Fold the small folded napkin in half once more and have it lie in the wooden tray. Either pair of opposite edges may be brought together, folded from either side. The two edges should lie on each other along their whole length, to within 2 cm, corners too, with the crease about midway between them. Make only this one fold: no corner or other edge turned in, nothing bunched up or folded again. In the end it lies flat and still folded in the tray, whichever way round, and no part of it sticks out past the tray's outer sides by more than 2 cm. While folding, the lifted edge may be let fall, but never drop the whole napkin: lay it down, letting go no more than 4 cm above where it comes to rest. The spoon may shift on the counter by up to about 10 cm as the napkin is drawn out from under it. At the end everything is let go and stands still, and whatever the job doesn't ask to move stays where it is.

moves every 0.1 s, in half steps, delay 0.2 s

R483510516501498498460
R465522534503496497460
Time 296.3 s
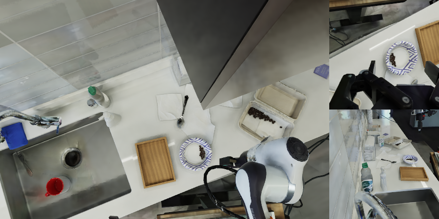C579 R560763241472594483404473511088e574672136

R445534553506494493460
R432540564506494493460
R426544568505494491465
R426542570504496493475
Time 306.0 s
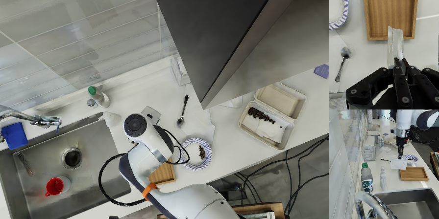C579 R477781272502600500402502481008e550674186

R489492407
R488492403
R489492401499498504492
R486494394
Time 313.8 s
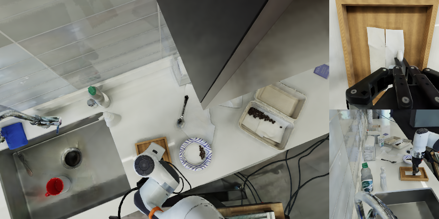C579 R481816243500600499403500477008e547674185

R503496497
R503496497
R503496497
R504496499
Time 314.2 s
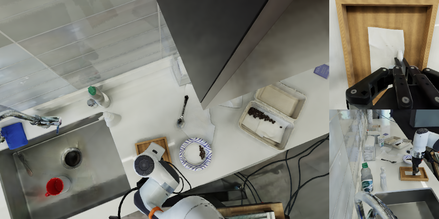C579 R480816243500600499403500477008e547674185

R504496499
R504496499
R505496497
R505498497
R505500497
R505500497
R503500497
hold
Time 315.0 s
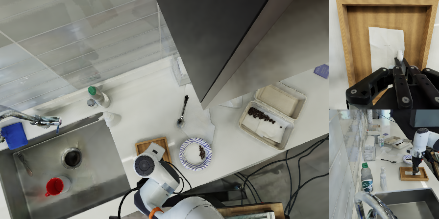C579 R481816243500600499403500477008e548674184

hold
hold
hold
R500500500500498500522
R500500500500498500522
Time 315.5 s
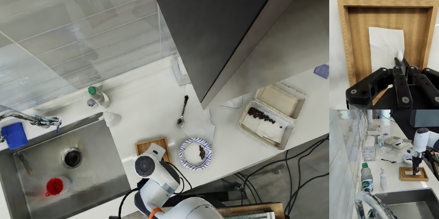C579 R481816242500600499403500477008e548674184

R500500500500498500521
R500500500500498500519
R500500500500498500510
hold
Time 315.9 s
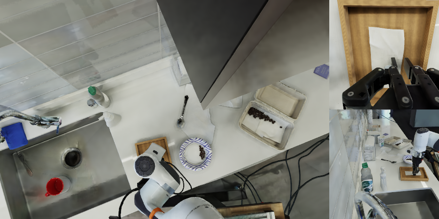C579 R481816242500600499403500477025e548674184

hold
hold
hold
hold
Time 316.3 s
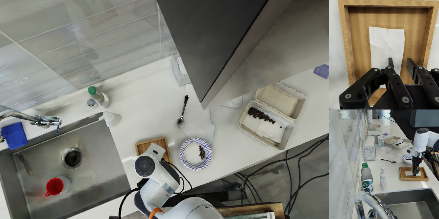C579 R481816242500600499403500476030e548673184

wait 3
R499472502
R498446501
R491410510
R485382516
R474364526
R466358530
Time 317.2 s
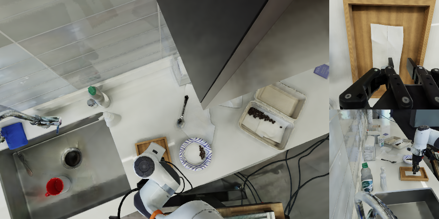C579 R481809244500600501403501476030e550672181

R474400520
R483444510494502500500
R491484502494502500500
R494504498492502500500
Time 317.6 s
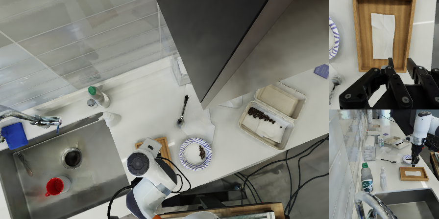C579 R477790248500600503403501476030e555670174

R494506498492502500500
R494506498492502500500
R494506500494502500500
R493504504
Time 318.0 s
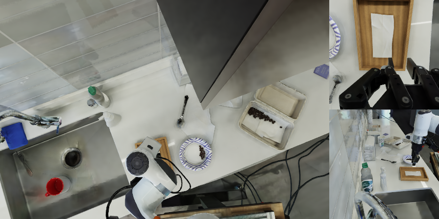C579 R477789247500600502403500476030e555670173

R493502504
R493500504
R496500501
hold
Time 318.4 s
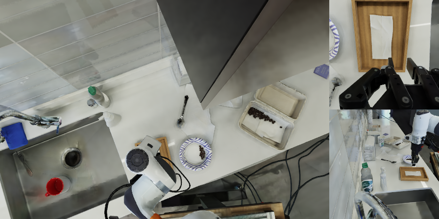C579 R477790248500600500403500477030e555670174

hold
hold
hold
hold
